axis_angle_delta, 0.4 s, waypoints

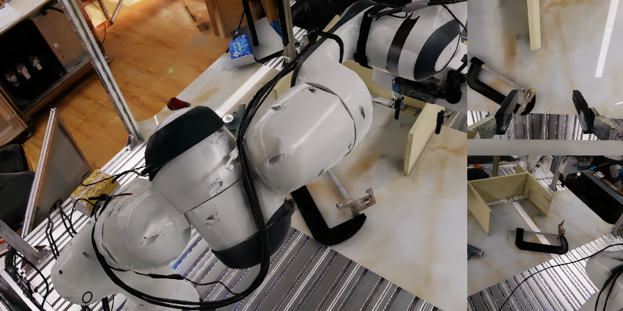R 580 -297 278, 1 3 -100, 4 -100 -3, 75. Camera -80 -531 992, 40 54 -74, 63 -75 -20

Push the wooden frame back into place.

position: -1.9 -1.5 0.7; rotation: -0.91 0.37 0.18 3.0; gripper: 7.5
